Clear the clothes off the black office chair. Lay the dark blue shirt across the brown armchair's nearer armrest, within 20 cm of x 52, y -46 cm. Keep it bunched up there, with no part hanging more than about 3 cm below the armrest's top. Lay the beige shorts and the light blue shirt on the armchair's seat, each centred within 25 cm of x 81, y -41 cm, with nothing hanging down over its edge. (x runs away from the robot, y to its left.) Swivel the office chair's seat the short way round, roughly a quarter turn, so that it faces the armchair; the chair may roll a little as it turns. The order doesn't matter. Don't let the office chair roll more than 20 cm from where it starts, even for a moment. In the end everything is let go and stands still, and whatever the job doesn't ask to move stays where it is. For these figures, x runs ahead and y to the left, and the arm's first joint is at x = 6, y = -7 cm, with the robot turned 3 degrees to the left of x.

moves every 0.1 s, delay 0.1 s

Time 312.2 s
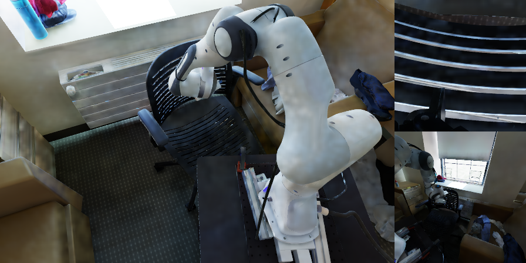C558 R487740471477590537418502443088e536600389

R489493514498502502500
R487489517
R486486520
R484482522
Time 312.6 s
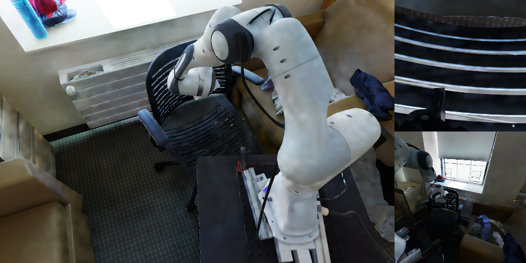C558 R487741471478591535417502445088e534600388

R482479525
R480476528
R478472531502500502500
R477470534503500503500
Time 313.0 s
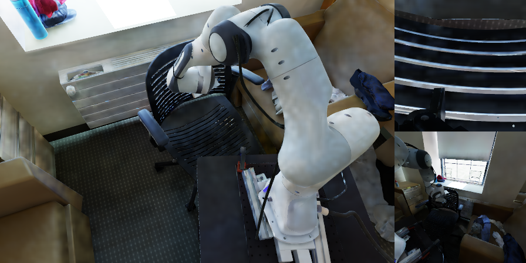C558 R486740472479592532416501445088e533600387

R477468536504500503500
R476469538505500503500
R476471539505500504500
R475473540505500504500
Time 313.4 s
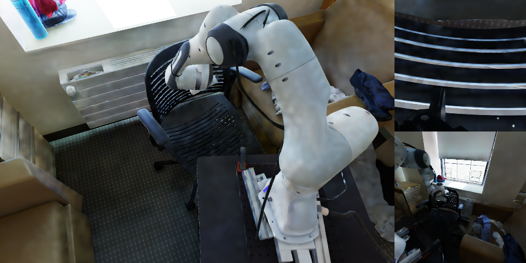C558 R484739474480593531417501445088e531600386

R475476540505501504500
R475478541505501504500
R475481541506501504500
R475482541506501504500
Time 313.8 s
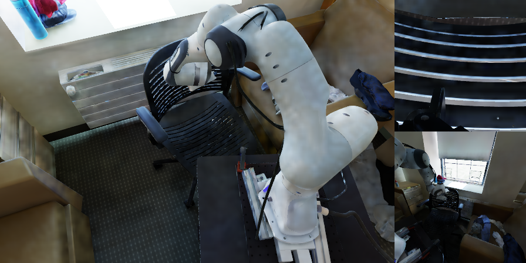C558 R482737477480593531417500444088e530600385

R475481541505501504500
R475481540505501503500
R476480539505501503500
R476481538505501503500
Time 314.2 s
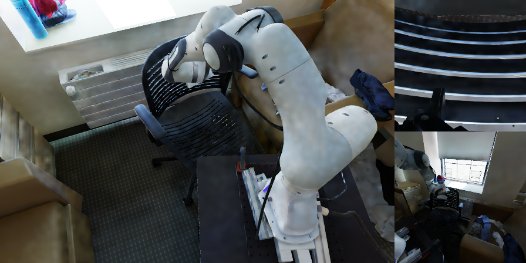C558 R479736481479593531417500444088e529602385

R477481537505501503500
R479482535505502504500
R479484534505502504500
R480485533505502504500
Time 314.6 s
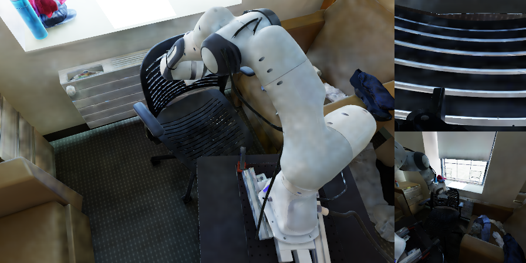C558 R477735484479593531417501444088e528604385

R480484532504502503500
R482484530504502503500
R484483528504502503500
R485482526504502503500
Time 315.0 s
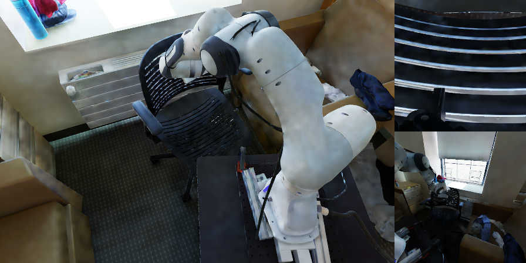C558 R476734487479593531417501444088e527606385

R486483524504502503500
R486483523504502503500
R486484523504502503500
R486484523504502503500
R486484523504502503500
R500500500500500500500
hold
R500499499
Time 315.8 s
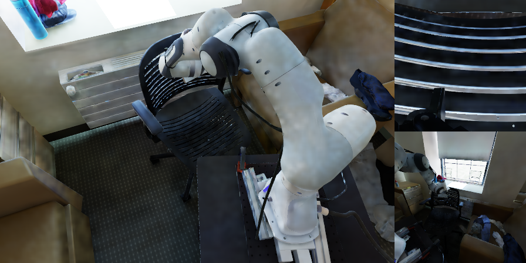C558 R476734487480593531417501444088e527606385

R500498500
R501496500
R500496501
R500496501
R500496501
R500496501
R500496501
R500496501
R500496501
R500496501
R500496501
R504487492499500500500
R508478484498500499500
R514459464496500498500
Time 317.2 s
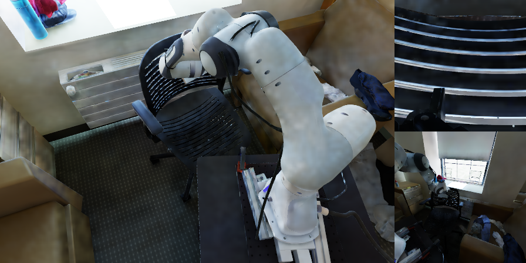C558 R476735486480593531418501443088e527604384

R520442446494500496500
R523433425491501495500
R523431409488501494500
R518437396486502493500
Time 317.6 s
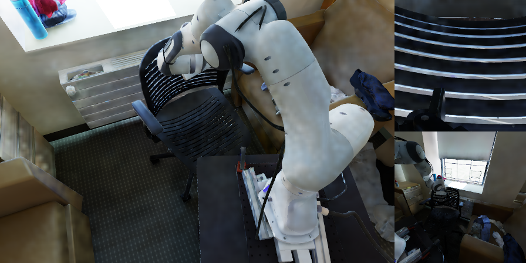C558 R477721477482594530419502442088e527591378

R513443390486502493500
R506451387486502493500
R500457387487503493500
R493467390487503493500
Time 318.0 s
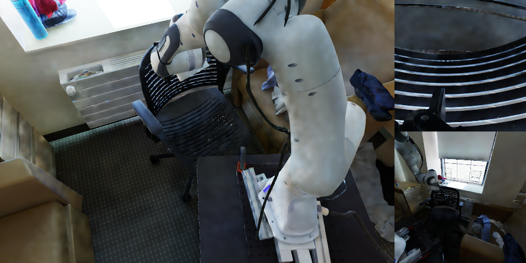C558 R474705451487597520419502441088e528571361

R487474394487503493500
R478490405487503493500
R471503416488503493500
R471514435490503493500
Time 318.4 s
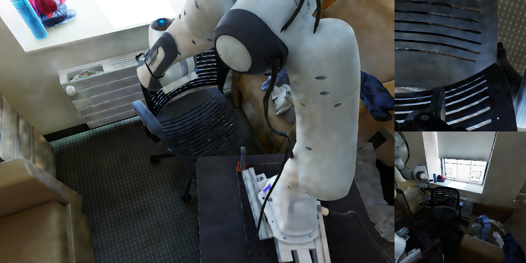C558 R464699422492599510419500441088e530562347

R471521451492503493500
R477521469494503494500
R483520482495503494500
R493515492496503495500
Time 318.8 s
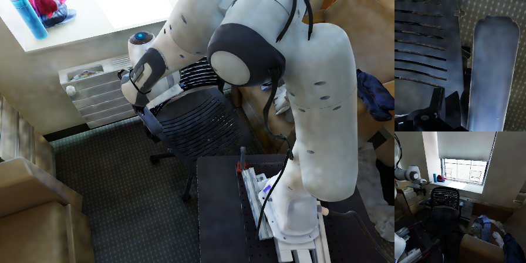C558 R454703406496600503419499441088e525564343

R499509496497503496500
R503504498497503497500
R505502497497503497500
R506501496497503498500
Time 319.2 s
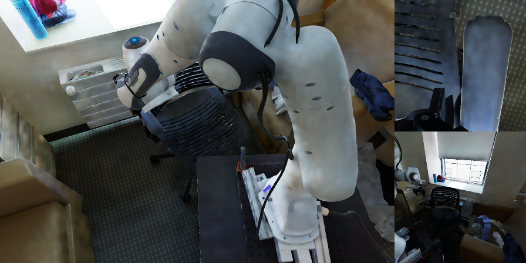C558 R451706406498600503419500441088e522567344

R506501496497503498500
R506501497498502498500
R504500499
R502499499
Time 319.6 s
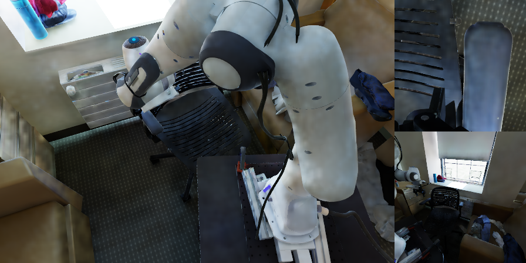C558 R453706405499600501418500443088e522567344

hold
hold
hold
hold
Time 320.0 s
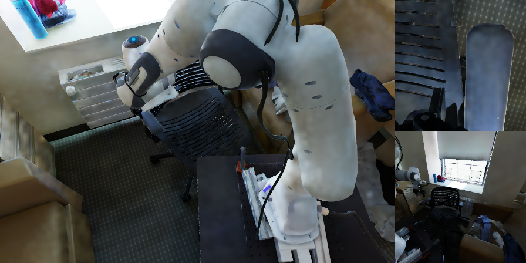C558 R453706405500600500418500443088e522567345

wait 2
R499509502
R498519503
R495538506499499500500
R491554510
R489560512
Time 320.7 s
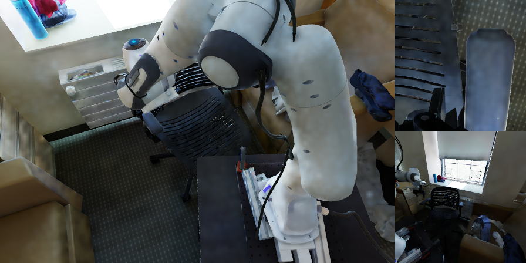C558 R453710404501600499418500443088e521569346

R488560513501498501500
R488554511501497502500
R489548509501497502500
R490539507501498503500
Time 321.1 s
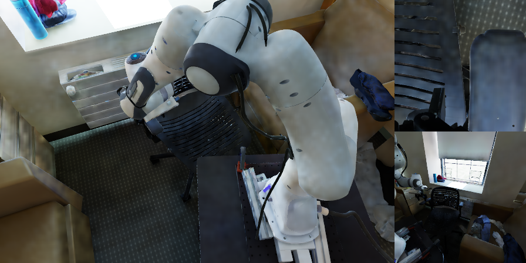C558 R452725406503600499418502443088e515578351

R492533507501498503500
R493523506501498503500
R494515506501498503500
R494510505501499503460
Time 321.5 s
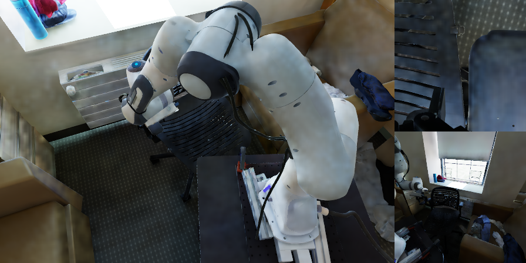C558 R452733407503600499418501442088e512584353

R494507505501499503460
R495507504501498502460
R496507504501498502460
R497507503501499502460
